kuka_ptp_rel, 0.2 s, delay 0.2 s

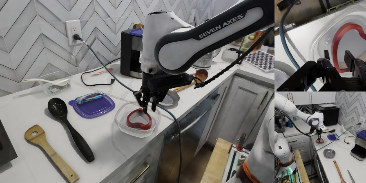R joints 5 -22 1 -148 0 127 35, 402 46 72, -1 0 -100, 48 88 -1, 33. Camera 152 509 476, 47 -70 -53, -80 -59 6

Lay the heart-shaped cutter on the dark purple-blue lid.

PTP_REL {A1 0.01, A2 0.56, A3 0.02, A4 -0.37, A5 -0.01, A6 0.93, A7 0.03}
GRIP(32.1)
